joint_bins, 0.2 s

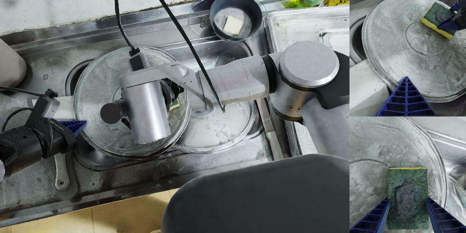R joints -89 -20 78 -90 -55 89 -11, 416 18 128, 46 -10 -88, 17 -96 20, 64. L joints -4 75 -13 -113 96 41 119, 373 230 135, 42 -60 -68, -70 -69 17, 0. Camera 140 35 844, 27 -6 -96, -20 -98 0

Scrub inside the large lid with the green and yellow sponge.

127 128 127 127 128 129 128 57 128 128 128 128 128 128 128 0
